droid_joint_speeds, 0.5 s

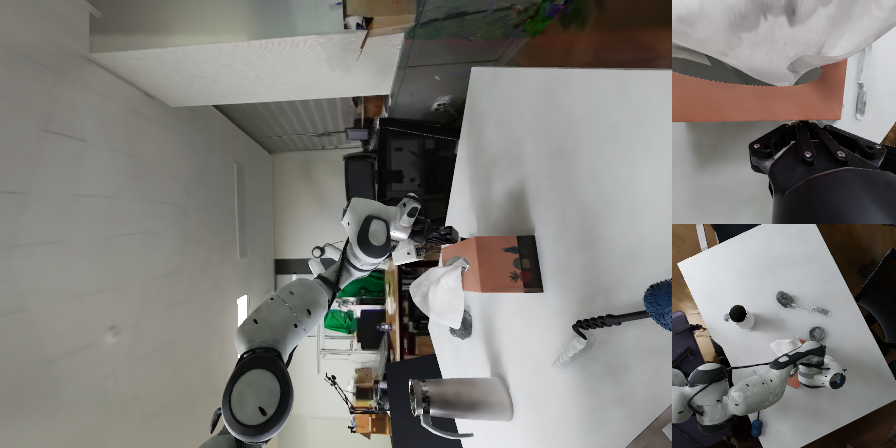R joints -25 63 15 -72 10 128 16, 710 -117 72, 0 34 -94, 65 71 26, 0. Camera 97 -619 368, 82 57 7, 5 6 -100

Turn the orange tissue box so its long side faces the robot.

[0.03, -0.14, 0.04, -0.27, -0.05, 0.02, -0.28, 1.00]
